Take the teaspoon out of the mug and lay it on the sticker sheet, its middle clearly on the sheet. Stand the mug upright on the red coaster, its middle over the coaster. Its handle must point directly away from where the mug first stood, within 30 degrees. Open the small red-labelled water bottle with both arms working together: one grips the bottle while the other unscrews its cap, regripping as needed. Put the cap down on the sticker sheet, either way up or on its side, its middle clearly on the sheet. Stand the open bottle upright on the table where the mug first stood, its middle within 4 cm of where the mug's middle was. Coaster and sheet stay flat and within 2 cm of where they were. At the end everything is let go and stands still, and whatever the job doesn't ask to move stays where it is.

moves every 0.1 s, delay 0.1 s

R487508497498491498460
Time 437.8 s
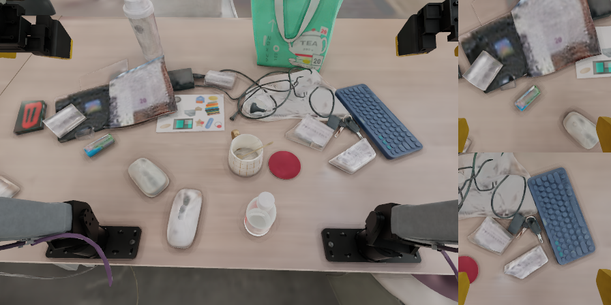C559 R590565342501588547600499500093 L413565343500588547600502497093

R474515493496483496460
R457525489493472493466
R448526485493465490486
R445525484494462489493
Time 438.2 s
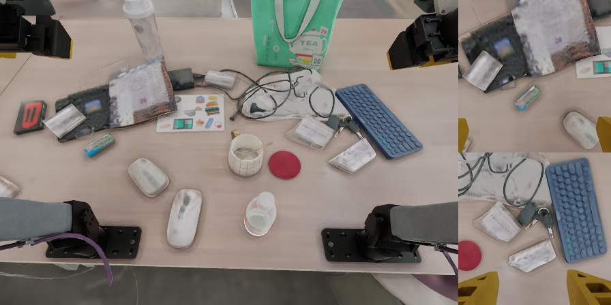C559 R581572340495592539598498518044 L413565343500588547600502497093

R447525484495461488500
R449527485495461488500
R449528486495461489500
R449529487494461489500
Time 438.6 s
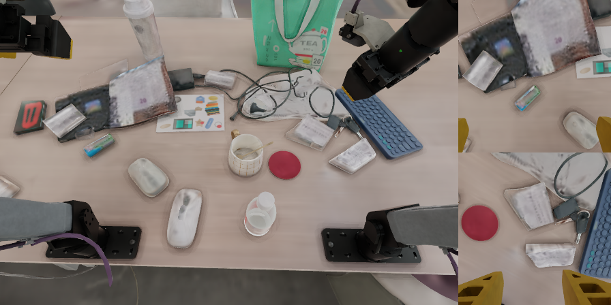C559 R561581334490596526581493558041 L413565343500588547600502497093

R448532489493461489500
R448535490492461488500
R448536489492460488500
R449535488492460489500
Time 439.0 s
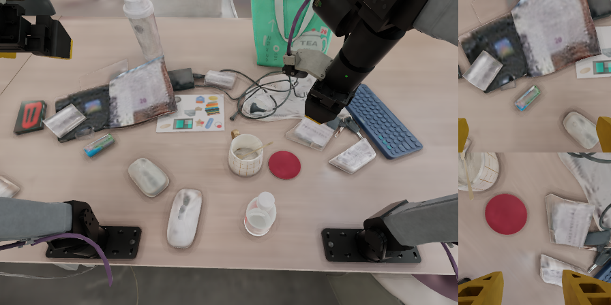C559 R543591329491599513550493587041 L413565343500588547600502497093

R449534488492461489500
R458526491493467492500
R465517495496473494500
R479504500499483498500
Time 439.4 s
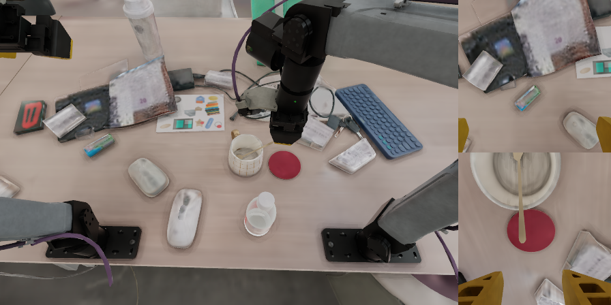C559 R527603325500600500514500599041 L413565343500588547600502497093

R489498500500490499500
R496496501500494500500
R498496501500496499500
R498496500500497499500
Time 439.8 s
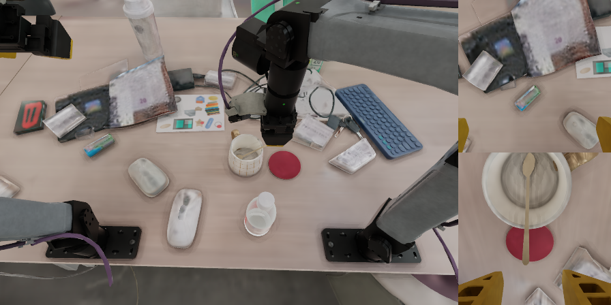C559 R524604325500600500504500600041 L413565343500588547600502497093

R498496500
R500498499
R502500497
R503501497
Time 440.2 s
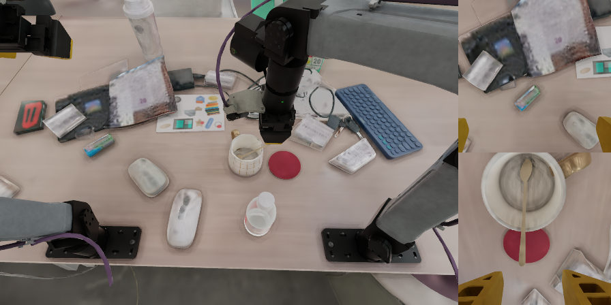C559 R523603326499600501503499600041 L413565343500588547600502497093

R503500497
R503500497
R502499497
R502500498
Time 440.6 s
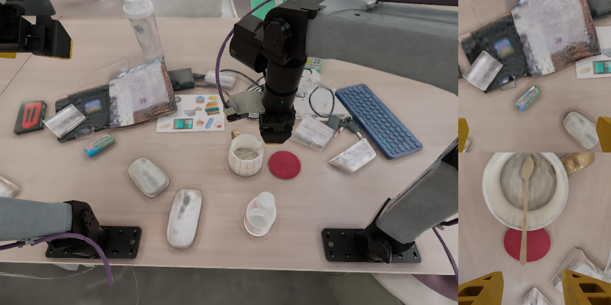C559 R523603326500600501502499600041 L413565343500588547600502497093

hold
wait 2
R500509498500503500500
R499516496500505500500
R499521495500506500500
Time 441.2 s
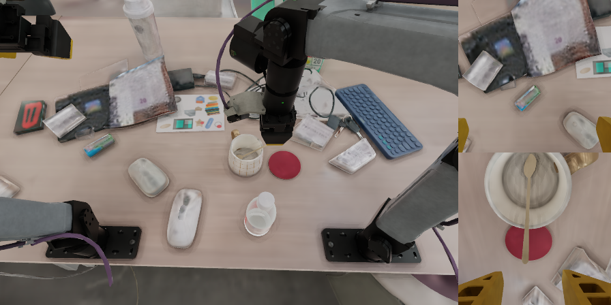C559 R523604325501600500502500600041 L413565343500588547600502497093

R498521496501507501500
R496518501502506503500
R495515503503505503500
R495514503503503503500
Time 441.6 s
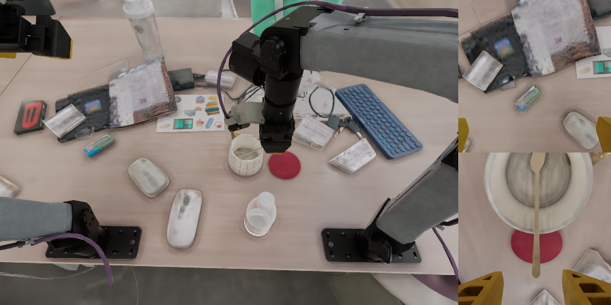C559 R524609323503600497506502600041 L413565343500588547600502497093

R495513503503503503500
R496514503503502503500
R496514503503503503500
R497513503503502503500
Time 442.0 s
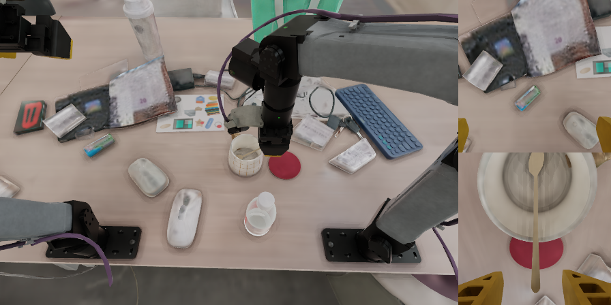C559 R524612323503600498506502600041 L413565343500588547600502497093

R496509503502502503500
R496506503502502503500
R497505503502502502500
R497505502502502502500
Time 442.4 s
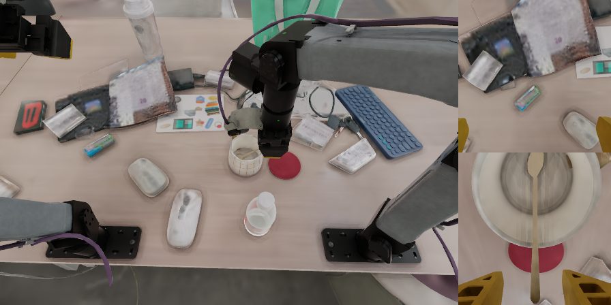C559 R524613323503600498507502600041 L413565343500588547600502497093

R497505502502502502500
R498504502502502502500
R498502501
hold
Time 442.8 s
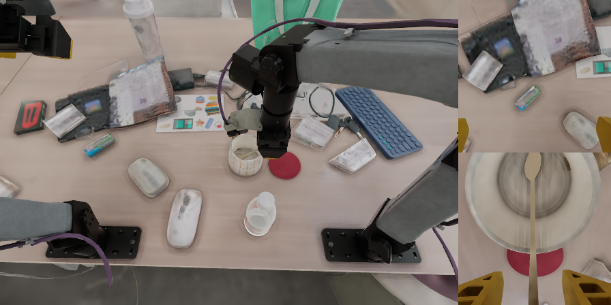C559 R523615323502600499508501600041 L413565343500588547600502497093

hold
hold
R501498499
R501498499
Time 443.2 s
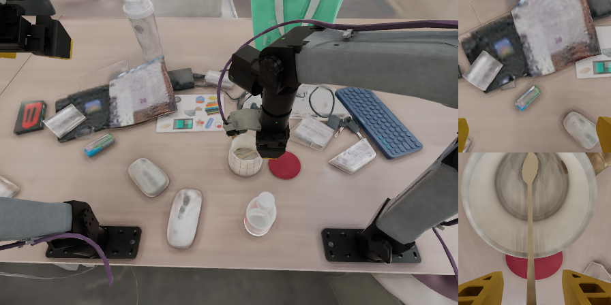C559 R523615323501600500509500600041 L413565343500588547600502497093

R501498500
R500497500
R500497500
hold
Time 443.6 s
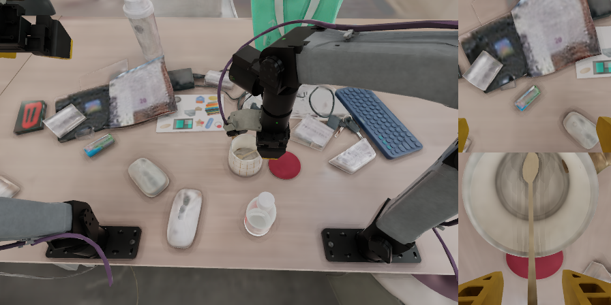C559 R523615323501600500509500600041 L413565343500588547600502497093

hold
hold
hold
R500500500500500500460
R500500500500500500460
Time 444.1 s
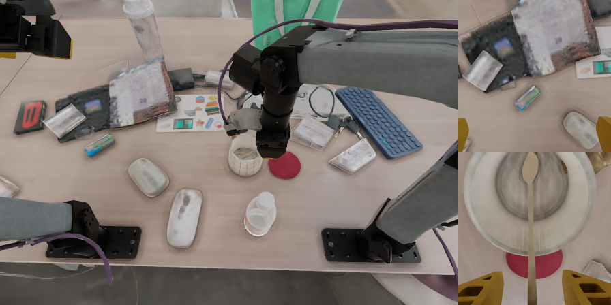C559 R523615323500600500509500600030 L413565343500588547600502497093

R500500500500500500482
R500500500500500500494
R500500500500500500494
R500500500500500500494
R505486499
R510473499
R516457498501500501494
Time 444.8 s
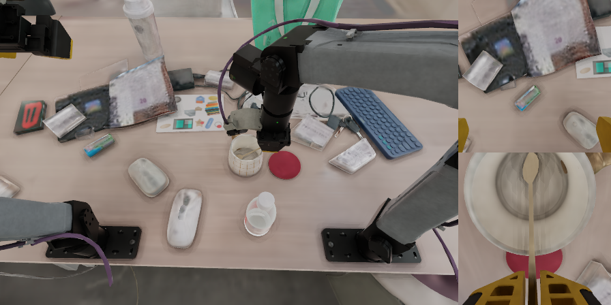C559 R523614323500600501509499600007 L413565343500588547600502497093

R520446499
R525443498
R528445496499499498494
R518455506498501501494
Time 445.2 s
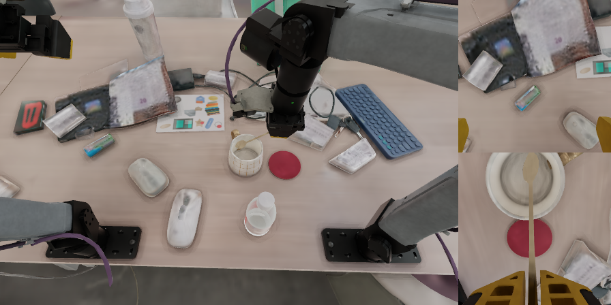C559 R526598324496600505509495599007 L413565343500588547600502497093

R506463516499503505494
R486481536500507512494
R468500549499509517494
R455521557498510520494
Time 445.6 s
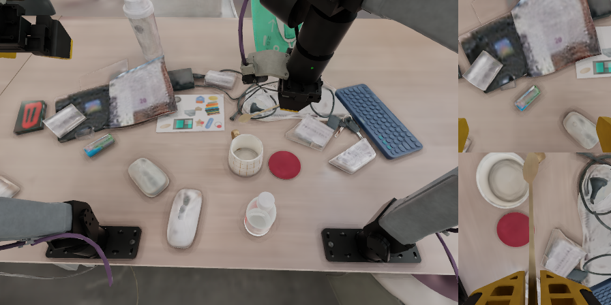C559 R527585331489599511515491598007 L413565343500588547600502497093

R446529564500511524494
R441530568504512527494
R440530571506513529494
R441536571506513529494
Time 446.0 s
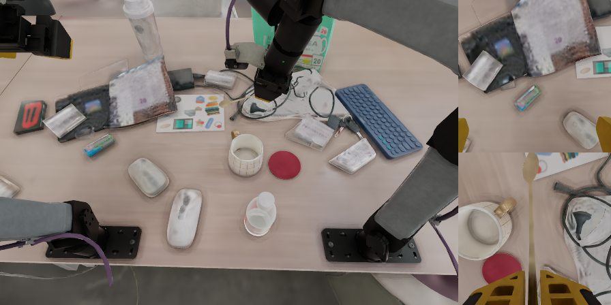C559 R516594346475596512526495596007 L413565343500588547600502497093

R443542569505512528494
R449552560505510527494
R453557554506508526494
R461560542506506523494
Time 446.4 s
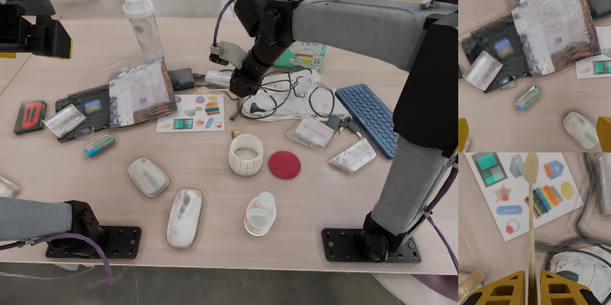C559 R502608362457588520538497592007 L413565343500588547600502497093

R465559537508504521494
R473547529507502517494
R479535524507501515494
R483522520506500512494
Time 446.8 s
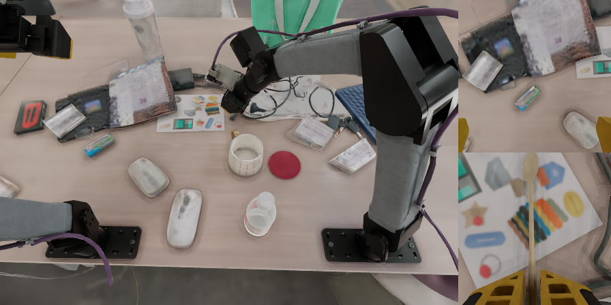C559 R496627367449582524543500590007 L413565343500588547600502497093

R487519516505499510494
R490516512503499508494
R494515509501499506494
R495513507500499505494
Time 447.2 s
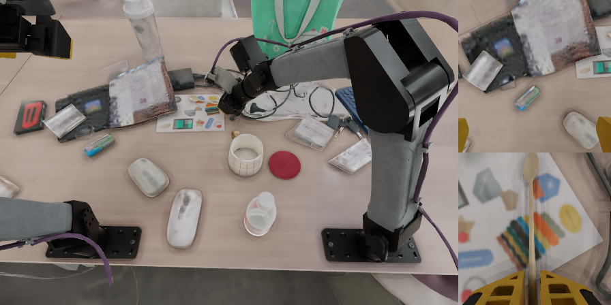C559 R493630370444578529543497590007 L413565343500588547600502497093

R496512506499499505494
R496512506499499504494
R497513505499499504494
R498511505499500503494
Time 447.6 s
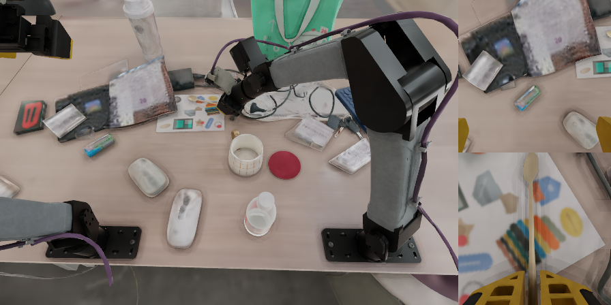C559 R492631371443577528542498591007 L413565343500588547600502497093

R499505505
R500502503
hold
hold
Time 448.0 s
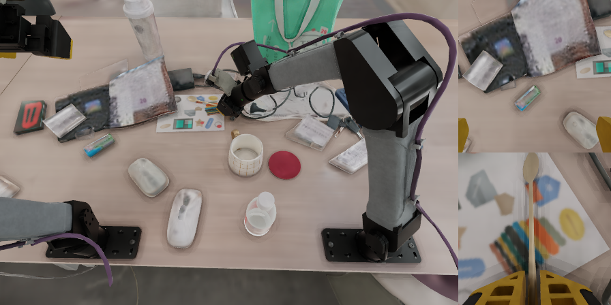C559 R492633372441575528542500591007 L413565343500588547600502497093

hold
hold
R501501500500500500532
R501500500500500500532
R501500500500500500523
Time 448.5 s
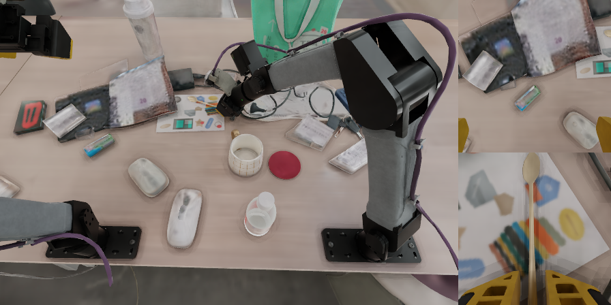C559 R492633372441575528542500591026 L413565343500588547600502497093

hold
hold
hold
R500486499498498495500
R500471499496497491500
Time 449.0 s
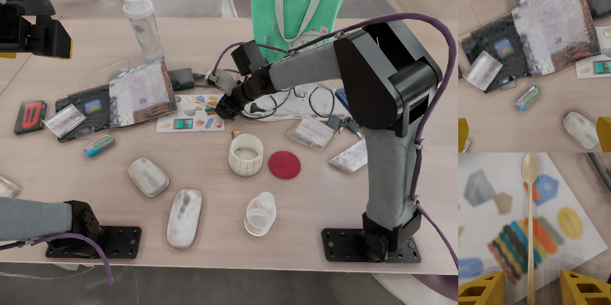C559 R492633372441576528543500590038 L413565343500588547600502497093

R501447498493495485500
R502429497491494480500
R512436474487492472500
R523455448481491465500
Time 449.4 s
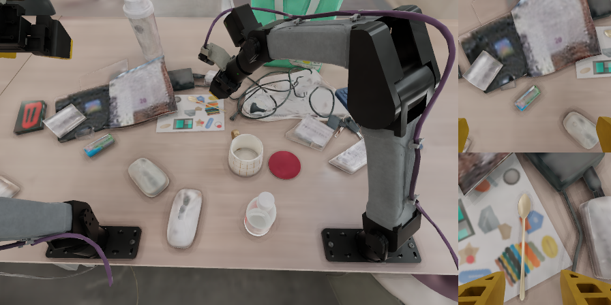C559 R489613378444579526540498591038 L413565343500588547600502497093

R534490415476491460500
R540510399475491459500
R546516395477491461500
R547504400482492464500
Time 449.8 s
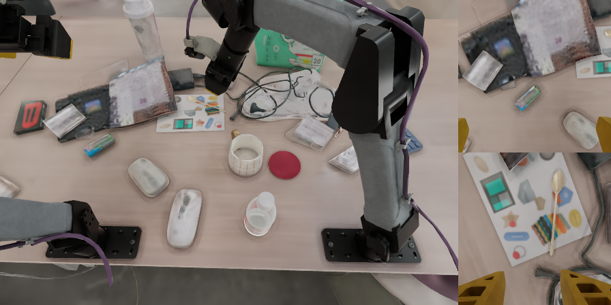C559 R491607361467594508533503594038 L413565343500588547600502497093

R544489411489493472500
R541480418494495478500
R538484427497497485500
R534491434499499489500
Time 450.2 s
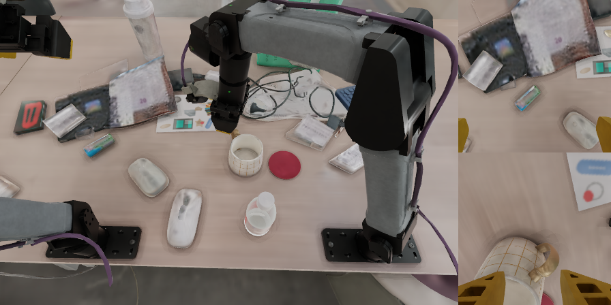C559 R499612334491599492526510596038 L413565343500588547600502497093

R529495448501500493500
R519495461503501496500
R510491480505501499500
R506488491505501500500
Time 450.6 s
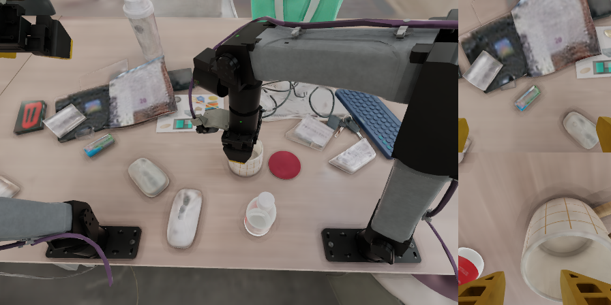C559 R507614317498599487526513596038 L413565343500588547600502497093

R506486497505500500500
R507485497505499499500
R509485496504499498500
R509485496504499498500
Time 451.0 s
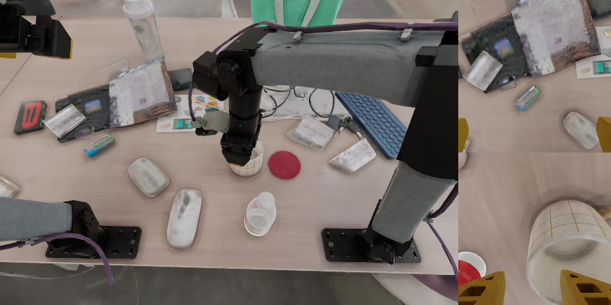C559 R506614317497599489527512596038 L413565343500588547600502497093

R509487495503499498500
R508492494501499497500
R508498495499499496500
R507502496498500496500
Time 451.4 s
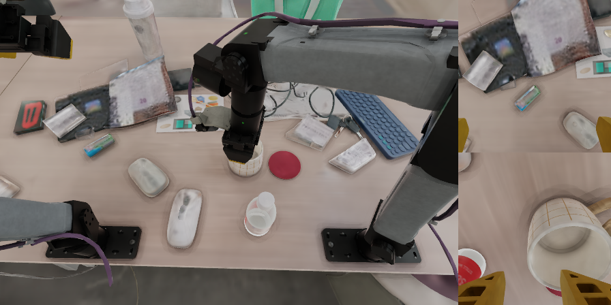C559 R506610317496600494526507596038 L413565343500588547600502497093

R505502497498500497500
R502502498
R501502499
hold
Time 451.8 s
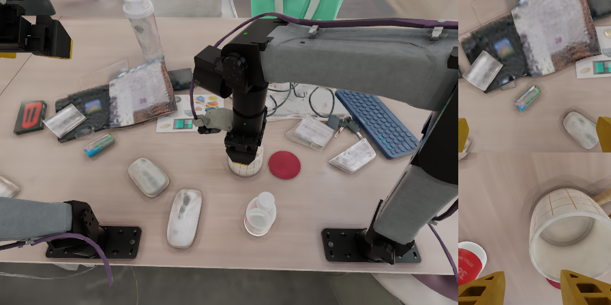C559 R508610316498600492526508596038 L413565343500588547600502497093

R499502501
R499502501
R499502501
R498502501
R499502501
R499502501
R499502501
R499501501
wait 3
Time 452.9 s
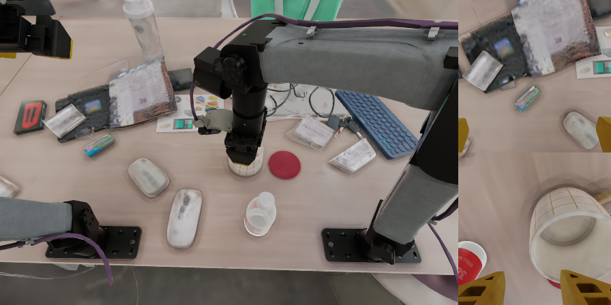C559 R508611316499600492526508596038 L413565343500588547600502497093

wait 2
R499509500
R498518499
R498519499
R497523499
R495521501502500503500
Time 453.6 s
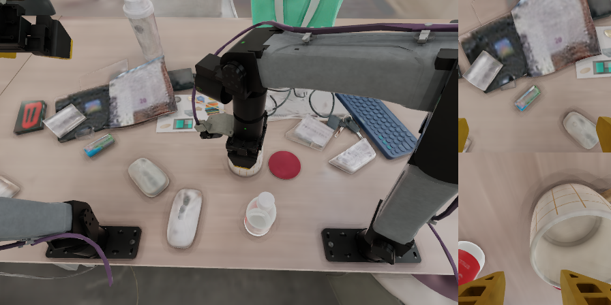C559 R509614315501600491527509596038 L413565343500588547600502497093

R494521501502500503500
R493517501502500503500
R492515501502500503500
R493514501502500503500
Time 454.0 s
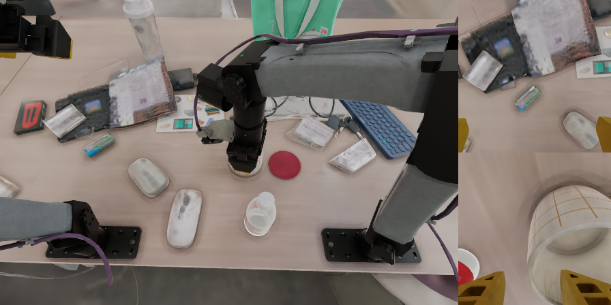C559 R509618315501600491527509596038 L413565343500588547600502497093

R495515500
R495515499
R495515499
R495512499
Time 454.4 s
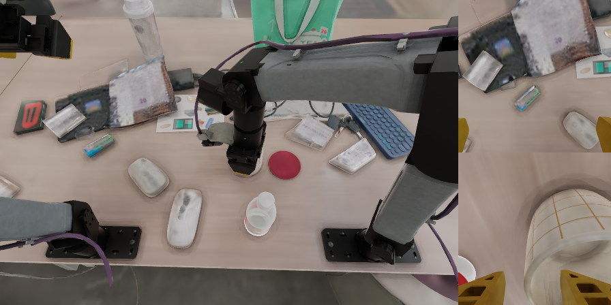C559 R509621315500600491527508596038 L413565343500588547600502497093

R495509500
R495507500
R495506499
R496506499
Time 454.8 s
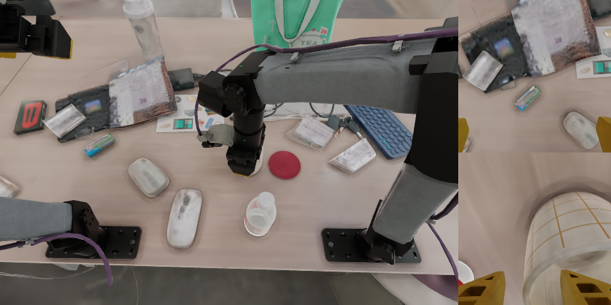C559 R509622315500600491527508596038 L413565343500588547600502497093

R496506499
R497505499
R498503500
R498502500
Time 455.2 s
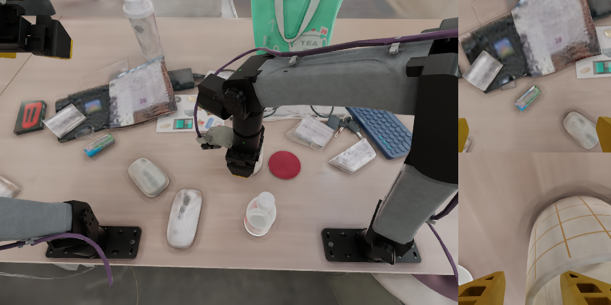C559 R508624315499600492526508596038 L413565343500588547600502497093

hold
hold
hold
hold
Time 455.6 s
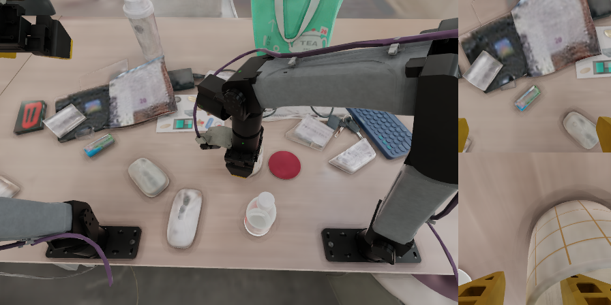C559 R508624315498600493527508596038 L413565343500588547600502497093

hold
R501500500500500499462
R501500500500500499462
R501500500500500499484
R501499500499500500493
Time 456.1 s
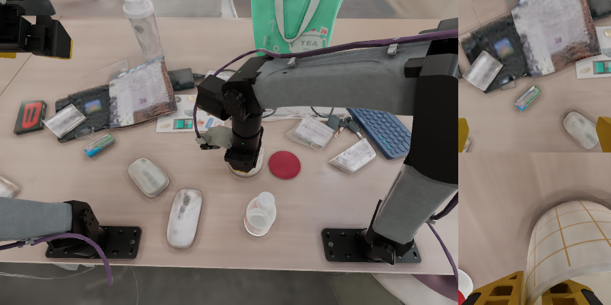C559 R508624315498600493527508596008 L413565343500588547600502497093

R501499500499500500493
R501499500499500500493
R499487501500509499493
R497475503500519500493
R500471507500534500493
R503469511500544501493
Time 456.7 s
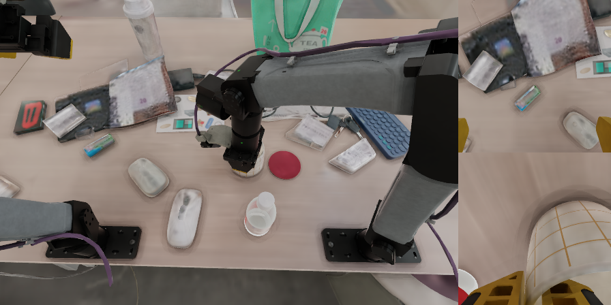C559 R508623315499600492536508593008 L413565343500588547600502497093

R509474513501551501493
R513475515501555501493
R514475516502557503493
R516475515503557503493
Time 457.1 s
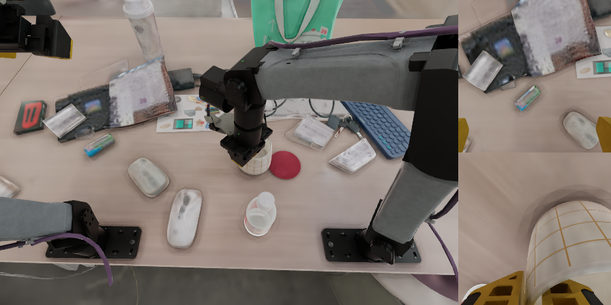C559 R509621318499600492573506568008 L413565343500588547600502497093

R518476514504558504493
R518479515504558504493
R519482517505558504493
R519483520506558504493
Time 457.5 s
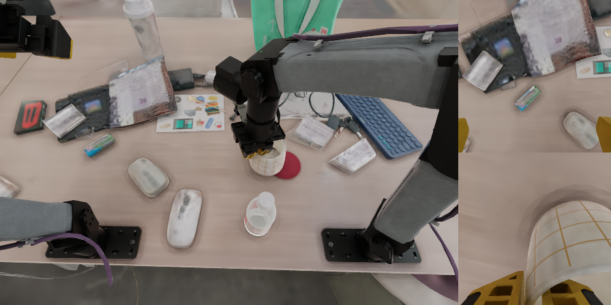C559 R515619320497600493598505520008 L413565343500588547600502497093

R522485521507558503493
R524486522507558503493
R528487522507557502493
R530488522508557502493
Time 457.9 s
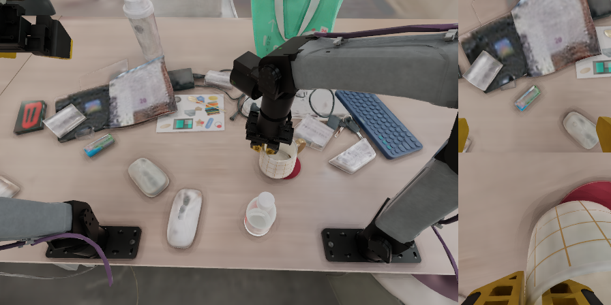C559 R521620324496600496594503466008 L413565343500588547600502497093

R525494519508547502493
R518500516508536502493
R510498513507523503493
R504492512507513503493
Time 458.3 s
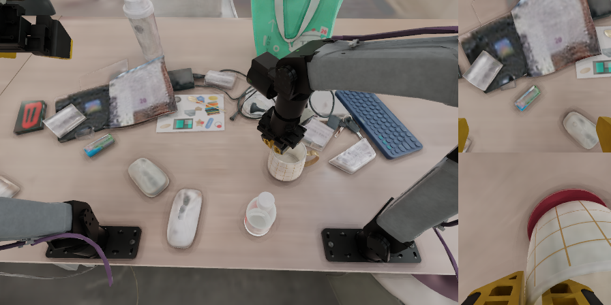C559 R529623326498600499572501430008 L413565343500588547600502497093

R502489512507508503493
R502489511507505503493
R502489511507504503493
R503489511507503503493
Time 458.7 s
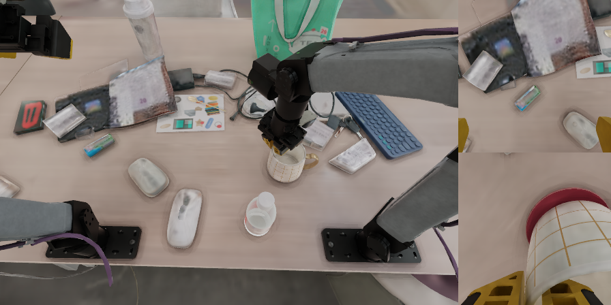C559 R529623327497600500567502426008 L413565343500588547600502497093

R502489509506503502493
R502491505504501501493
R501494501
R500498500
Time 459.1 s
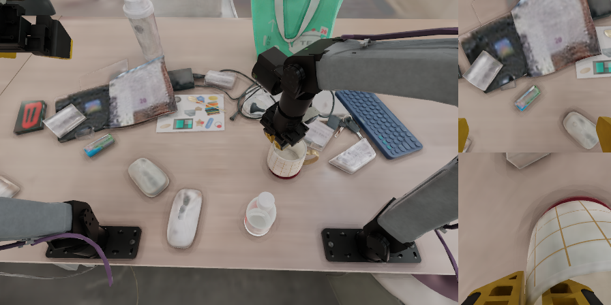C559 R529621330495600506564507424008 L413565343500588547600502497093

R500499499
hold
R500502499 L513506493501508497500
R500505499 L526513486503516494500
R500508499 L543520477506527489500
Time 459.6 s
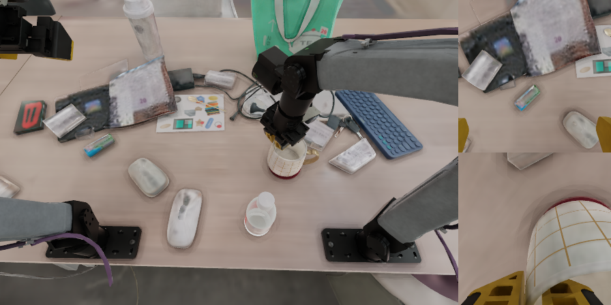C559 R529621330495600506564508424008 L414567343501589545600501495093

R500511499 L556518473510535486500
R500510499 L563516473512540483500
R499508500 L566516475513543482500
R499506501500500500531 L567517475513544481500
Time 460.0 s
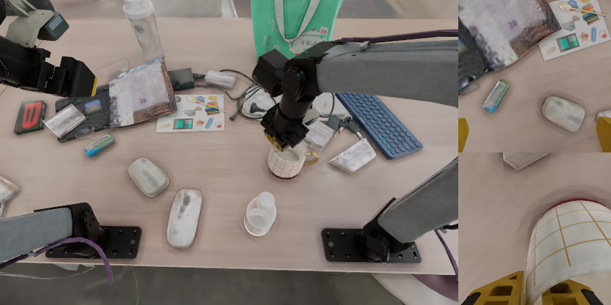C559 R530622329495600506564508424008 L428576332526586544594489466093

R499505500500500500531 L568517473513544481500
R500490499500500500522 L568516472514544480500
R501474498 L567514471514543479500
R499454496500500500524 L565514470513542479500
